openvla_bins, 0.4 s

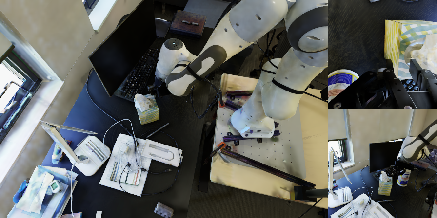R -28 -70 968, -19 49 85, -93 20 -32, 31. Camera 1015, 0 -45 -89

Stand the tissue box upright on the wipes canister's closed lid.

128 128 127 128 128 128 91
